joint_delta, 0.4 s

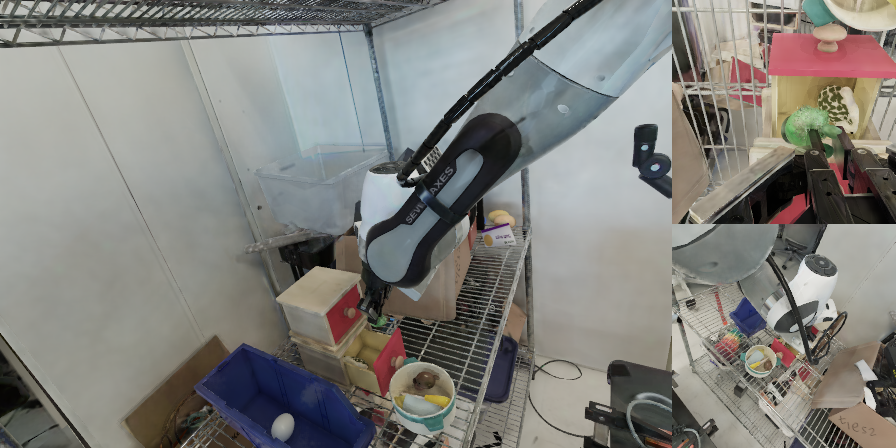R joints -15 38 8 -100 -4 156 -12, 740 -86 160, 31 2 -95, -10 99 -1, 15. Camera 349 346 615, 66 -66 -36, -75 -61 -25

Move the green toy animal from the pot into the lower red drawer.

R515596491585503527515485
